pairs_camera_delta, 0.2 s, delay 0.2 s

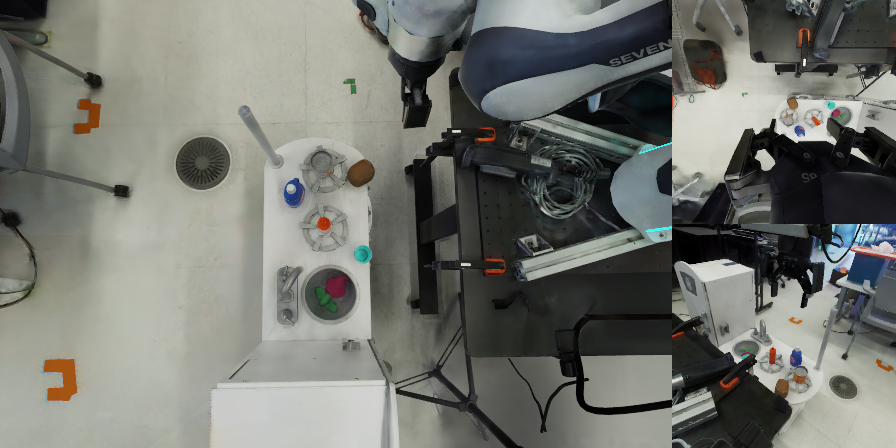R 114 -214 589, 8 10 99, 6 99 -10, 87. Camera 1035, 0 -13 -99

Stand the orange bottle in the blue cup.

position x=-31 y=+35 z=+50 rotation rx=-0.7 ry=-1.4 rz=-4.0
